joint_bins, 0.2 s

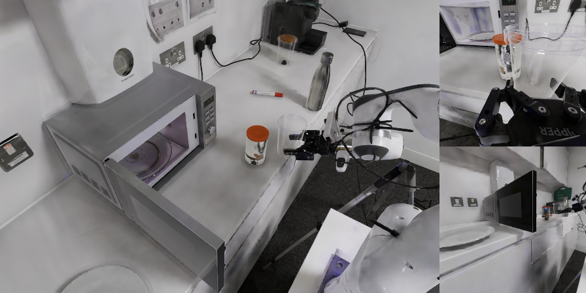R joints -1 -19 -61 -155 84 129 39, 378 -281 66, 92 21 -34, 21 -98 -3, 79. Camera 149 442 769, 42 -57 -70, -81 -58 -1

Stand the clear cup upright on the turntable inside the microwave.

111 105 144 104 123 140 129 114
